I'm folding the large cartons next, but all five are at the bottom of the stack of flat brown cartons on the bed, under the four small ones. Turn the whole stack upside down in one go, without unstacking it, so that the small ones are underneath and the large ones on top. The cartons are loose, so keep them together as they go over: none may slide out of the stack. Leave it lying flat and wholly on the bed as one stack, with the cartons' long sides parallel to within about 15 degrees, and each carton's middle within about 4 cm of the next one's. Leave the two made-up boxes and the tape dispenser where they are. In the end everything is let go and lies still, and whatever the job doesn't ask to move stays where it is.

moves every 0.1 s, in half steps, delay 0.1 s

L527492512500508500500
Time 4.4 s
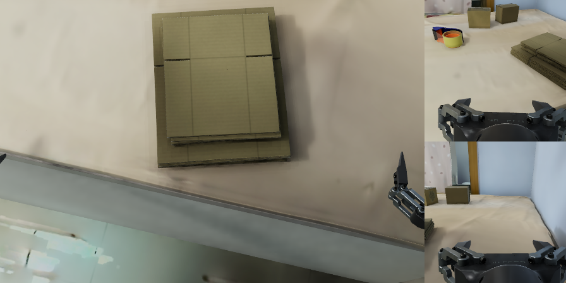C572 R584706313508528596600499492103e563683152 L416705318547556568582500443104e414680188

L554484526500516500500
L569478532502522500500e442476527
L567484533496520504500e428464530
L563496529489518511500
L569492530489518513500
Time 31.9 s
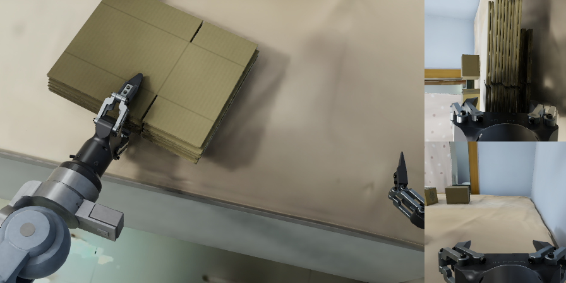C572 R584706313508528596600499492103e563683152 L472719342541531586486595472086e397674201

L504502500483502507512e514516501
L499500486484500505500
L494498472488502505500
L491500465490502505500
L484496451e494466454
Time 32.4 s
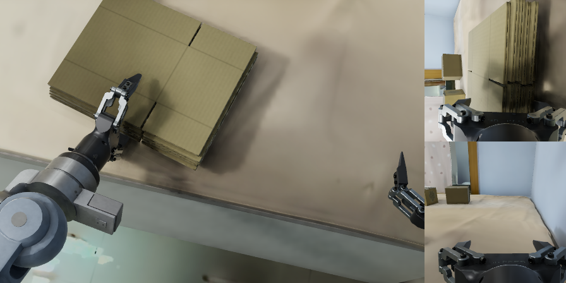C572 R584706313508528596600499492103e563683152 L470722339538547580480588458103e396672199

L479488438e493452436
L486494451
L486476453504502498500
L479454443508502495500
L482432447507500493500
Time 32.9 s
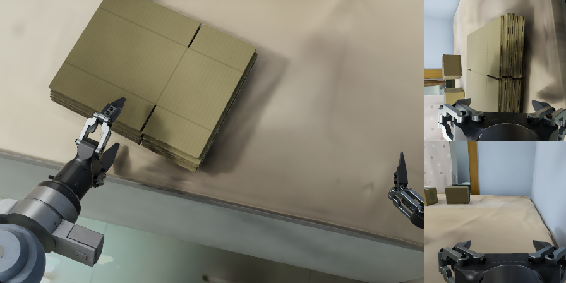C572 R584706313508528596600499492103e563683152 L465717328539545581480590460103e394663189

L491410467508500495500
L503436486506502498500e490460481
L507476493e490482499
L504500498
L504500498
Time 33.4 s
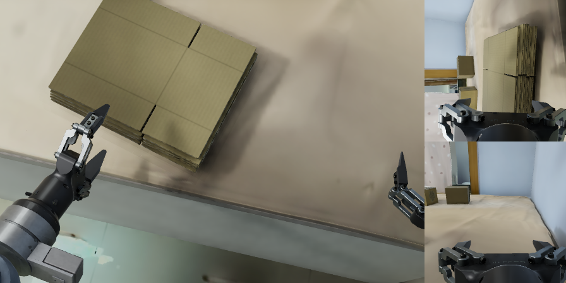C572 R584706313508528596600499492103e563683152 L463705322540540583482592464103e393652180

L504500498
L504500498
hold
hold
hold
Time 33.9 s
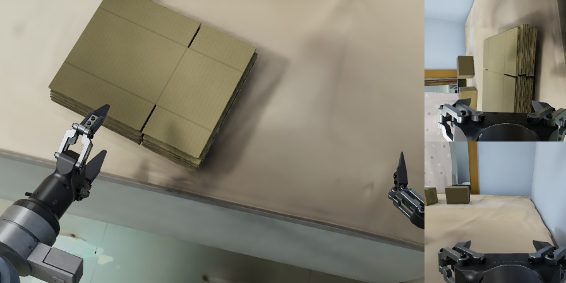C572 R584706313508528596600499492103e563683152 L463705322540540582482592464103e393652180

hold
hold
hold
hold
hold
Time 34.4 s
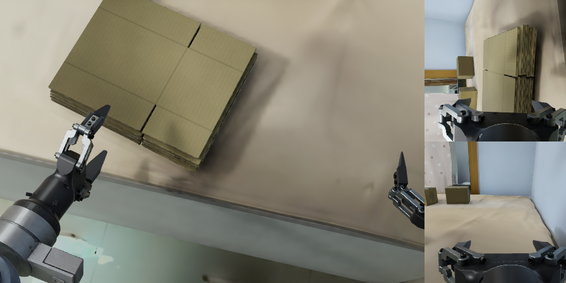C572 R584706313508528596600499492103e563683152 L463705322540540582482592464103e393652180

hold
hold
hold
hold
hold
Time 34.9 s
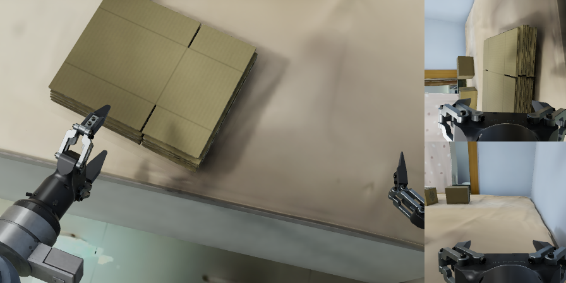C572 R584706313508528596600499492103e563683152 L463705322540540582482592464103e393652180

done
